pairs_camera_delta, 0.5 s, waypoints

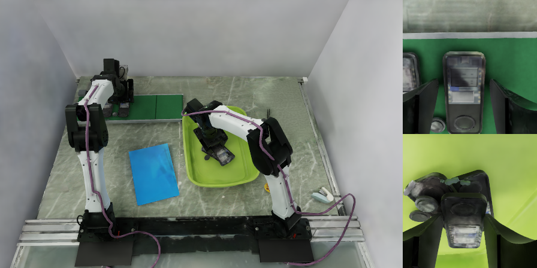R 60 51 1032, 12 33 94, 85 -51 7, 46. L -349 -150 1142, -4 -1 100, 100 -2 4, 61. Camera 942, 2 -53 -85

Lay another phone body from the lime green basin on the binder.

R: position x=-26 y=-32 z=-91 rotation rx=-7.3 ry=-17.1 rz=-35.1 grip=-17 | L: position x=+4 y=-4 z=-88 rotation rx=+2.4 ry=-0.1 rz=+0.1 grip=+7
